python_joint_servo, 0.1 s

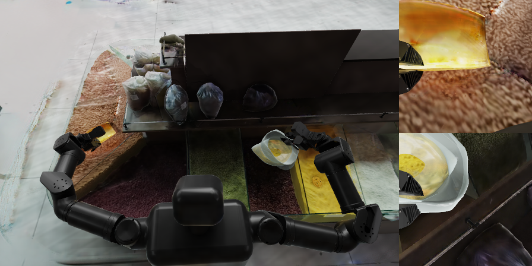R joints 58 -77 -72 -114 -36 32 57, 449 -443 343, 56 40 -73, 78 -54 31, 8. L joints 82 111 66 -65 32 12 -40, 575 563 164, 49 -6 -87, -77 -49 -40, 4. Camera -192 6 1363, 56 -2 -83, -4 -100 0
right.servo_j([1.008, -1.339, -1.263, -1.993, -0.620, 0.550, 1.002])
right.gripper.move(0.008)
left.servo_j([1.438, 1.936, 1.145, -1.141, 0.556, 0.203, -0.705])
left.gripper.move(0.004)

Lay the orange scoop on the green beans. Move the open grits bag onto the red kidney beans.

right.servo_j([1.033, -1.361, -1.243, -1.960, -0.627, 0.499, 0.979])
right.gripper.move(0.000)
left.gripper.move(0.000)
